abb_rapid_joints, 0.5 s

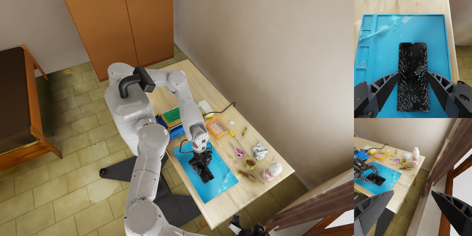R joints -16 35 4 -76 56 5 74, 211 -621 254, 63 32 -71, 45 -89 0, 89. L joints 11 -105 23 -79 -96 48 13, 240 -263 15, 0 -34 -94, -100 -3 2, 72. Camera -88 -580 1108, 27 52 -81, 89 -46 0
T_ROB_R: MoveAbsJ [-15.6,34.6,3.9,-75.9,56.3,4.8,74.4], vmax, fine, tool0;
T_ROB_R: g_MoveTo 89.3;
T_ROB_L: MoveAbsJ [11.4,-105.3,22.6,-79.4,-96.0,47.8,13.5], vmax, fine, tool0;
T_ROB_L: g_MoveTo 72.3;

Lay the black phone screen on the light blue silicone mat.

T_ROB_L: MoveAbsJ [11.3,-105.4,22.5,-79.3,-96.3,48.0,13.6], vmax, fine, tool0;
T_ROB_L: g_MoveTo 85.6;
